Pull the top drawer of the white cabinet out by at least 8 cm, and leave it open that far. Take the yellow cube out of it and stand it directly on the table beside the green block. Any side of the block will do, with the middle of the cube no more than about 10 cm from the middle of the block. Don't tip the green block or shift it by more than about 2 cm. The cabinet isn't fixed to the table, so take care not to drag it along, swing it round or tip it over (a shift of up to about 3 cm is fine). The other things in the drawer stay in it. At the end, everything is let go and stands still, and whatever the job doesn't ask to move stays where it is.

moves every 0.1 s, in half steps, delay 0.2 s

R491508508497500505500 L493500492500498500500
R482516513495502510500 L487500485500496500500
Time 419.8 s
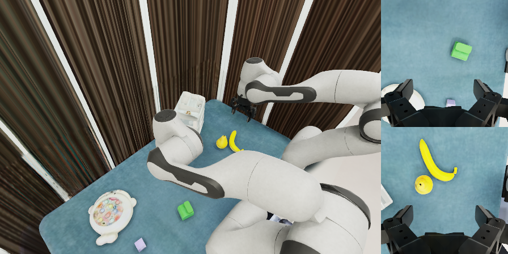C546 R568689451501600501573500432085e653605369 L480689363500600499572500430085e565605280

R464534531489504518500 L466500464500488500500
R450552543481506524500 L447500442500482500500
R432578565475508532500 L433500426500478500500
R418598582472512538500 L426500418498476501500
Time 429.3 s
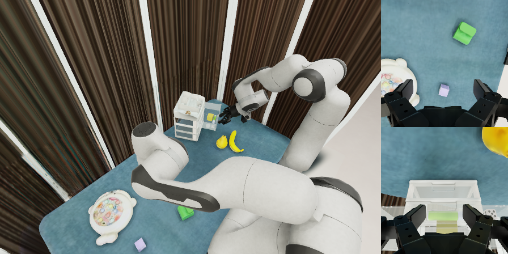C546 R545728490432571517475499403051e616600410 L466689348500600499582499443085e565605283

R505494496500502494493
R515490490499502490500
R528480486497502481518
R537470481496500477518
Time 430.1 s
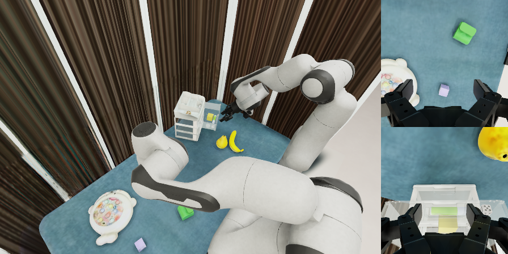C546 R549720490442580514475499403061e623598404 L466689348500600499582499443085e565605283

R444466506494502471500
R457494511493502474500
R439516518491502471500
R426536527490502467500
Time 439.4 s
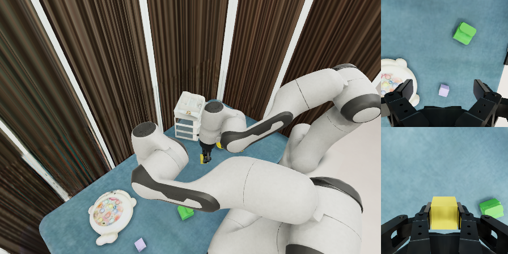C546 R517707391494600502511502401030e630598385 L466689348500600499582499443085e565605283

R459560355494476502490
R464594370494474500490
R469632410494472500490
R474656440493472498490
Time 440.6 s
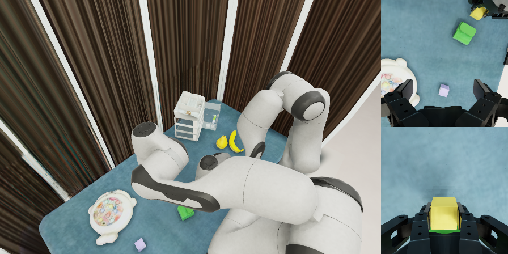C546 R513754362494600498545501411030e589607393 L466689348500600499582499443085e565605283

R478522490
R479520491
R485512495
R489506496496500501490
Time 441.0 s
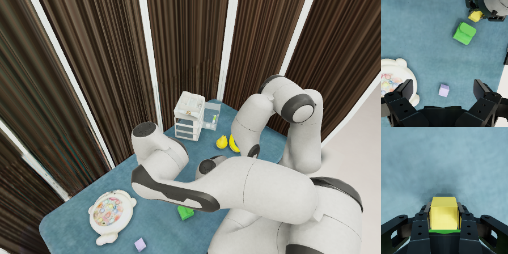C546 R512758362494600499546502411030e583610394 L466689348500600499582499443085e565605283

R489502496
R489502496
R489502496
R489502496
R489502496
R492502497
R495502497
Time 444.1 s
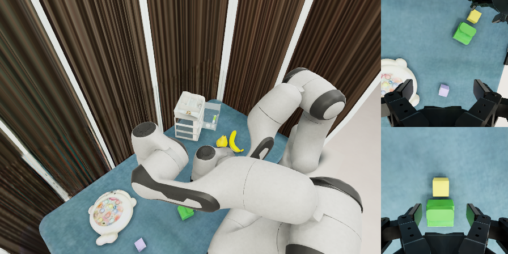C546 R509734359494600495546498411061e601601390 L466689348500600499582499443085e565605283

R515496514
R515496514
R515494514
R512494514
R509492511
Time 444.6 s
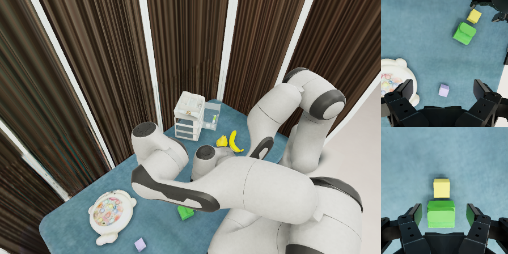C546 R510735360495600495546498411061e602601390 L466689348500600499582499443085e565605283

R507492508
R503492503
R503496500
R500500497
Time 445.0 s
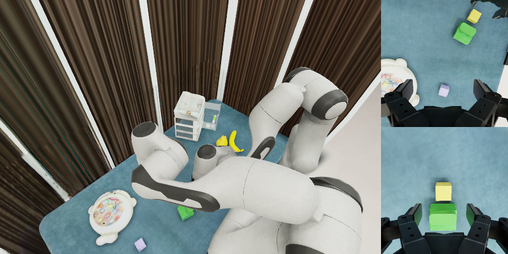C546 R511734361494600497546500411061e603601390 L466689348500600499582499443085e565605283

R499502496
R499502496
R497502497
R497502497
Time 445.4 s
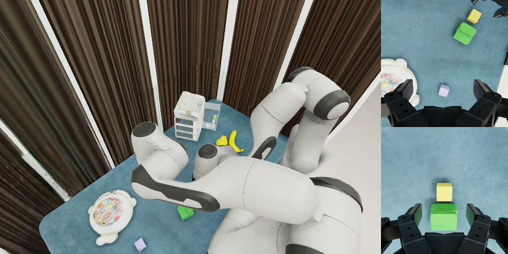C546 R511734362494600497546500411061e604601390 L466689348500600499582499443085e565605283

R497502497
R497502497
R497502497
R497502497
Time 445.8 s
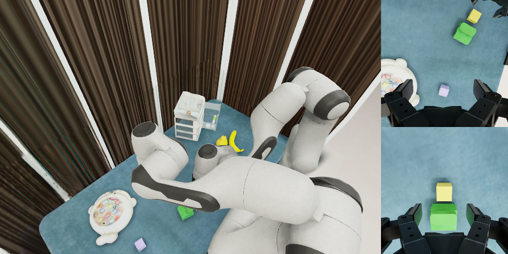C546 R511734362494600497546500411061e604601390 L466689348500600499582499443085e565605283

R497502497
R497502497
R497502497
R497502497
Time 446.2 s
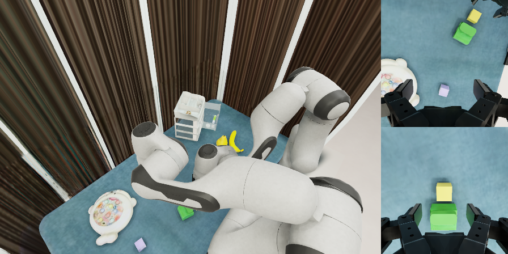C546 R511734362494600497546500411061e604601390 L466689348500600499582499443085e565605283

R497502497
R497502497
R497502497
R497502497
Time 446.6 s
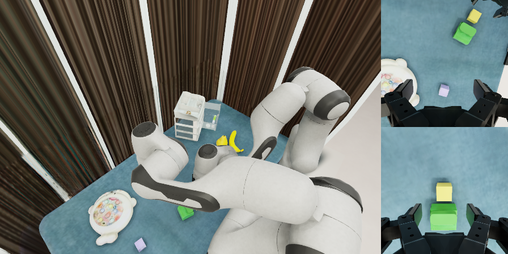C546 R511734362494600497546500411061e604601390 L466689348500600499582499443085e565605283

R497502497
R497502497
done
